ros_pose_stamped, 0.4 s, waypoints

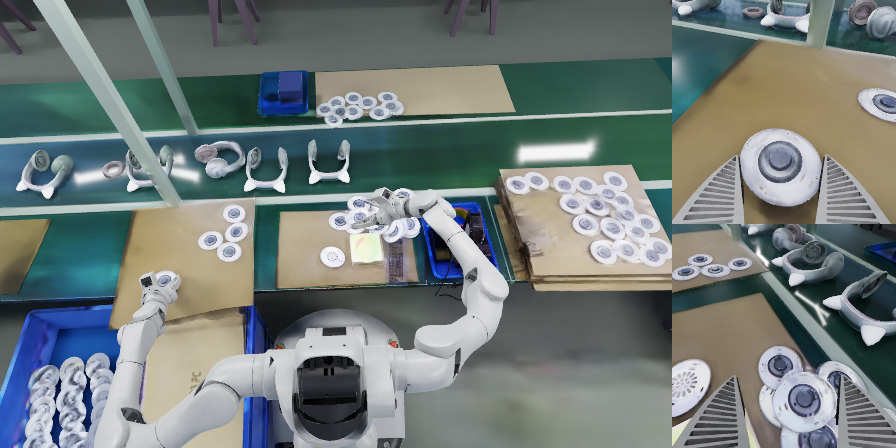R 667 -111 110, 37 64 -68, 89 -45 6, 105. L 434 613 46, 67 26 -69, 37 -93 1, 89. Camera -194 -31 1414, 53 1 -85, -2 -100 -3
right_pose: {position: {x: 0.6670, y: -0.1107, z: 0.1104}, orientation: {x: -0.774, y: -0.489, z: -0.356, w: 0.186}}
right_gripper: {position: 0.1051}
left_pose: {position: {x: 0.4342, y: 0.6130, z: 0.0462}, orientation: {x: -0.903, y: -0.176, z: -0.386, w: 0.071}}
left_gripper: {position: 0.0891}

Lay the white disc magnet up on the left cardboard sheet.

right_pose: {position: {x: 0.6773, y: -0.1240, z: 0.0991}, orientation: {x: -0.787, y: -0.493, z: -0.334, w: 0.160}}
right_gripper: {position: 0.1047}
left_pose: {position: {x: 0.4364, y: 0.6178, z: 0.0368}, orientation: {x: -0.902, y: -0.175, z: -0.387, w: 0.077}}
left_gripper: {position: 0.0859}
